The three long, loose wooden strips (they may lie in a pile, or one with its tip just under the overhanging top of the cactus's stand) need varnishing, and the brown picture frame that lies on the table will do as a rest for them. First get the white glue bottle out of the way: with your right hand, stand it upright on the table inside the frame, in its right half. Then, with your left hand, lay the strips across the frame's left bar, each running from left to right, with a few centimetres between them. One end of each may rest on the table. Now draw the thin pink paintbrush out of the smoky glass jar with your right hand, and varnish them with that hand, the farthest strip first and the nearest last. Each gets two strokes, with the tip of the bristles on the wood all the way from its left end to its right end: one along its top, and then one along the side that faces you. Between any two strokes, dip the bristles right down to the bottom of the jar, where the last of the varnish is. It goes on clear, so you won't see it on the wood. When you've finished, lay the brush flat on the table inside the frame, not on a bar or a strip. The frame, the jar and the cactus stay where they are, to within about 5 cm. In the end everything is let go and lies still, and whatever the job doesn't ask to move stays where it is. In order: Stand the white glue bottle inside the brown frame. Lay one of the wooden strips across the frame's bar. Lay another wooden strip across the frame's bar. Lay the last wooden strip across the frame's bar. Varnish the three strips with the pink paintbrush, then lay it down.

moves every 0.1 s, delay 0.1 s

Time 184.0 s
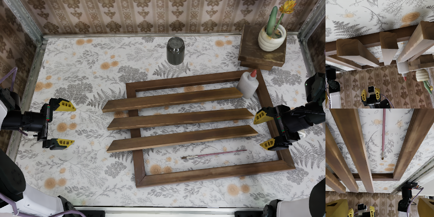C565 R567673310440579489513496401059 L430682325578562513496485599093

R499499497
R499499497
R499499497
R499499497
R499499497
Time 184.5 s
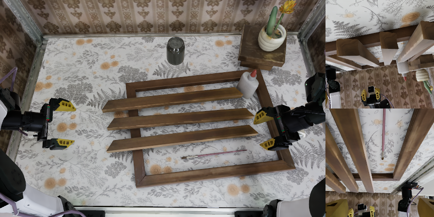C565 R567673310440579489513496401059 L430682325578562513496485599093

R499499497
R499499497
R499499497
R499499497
R499499497
done
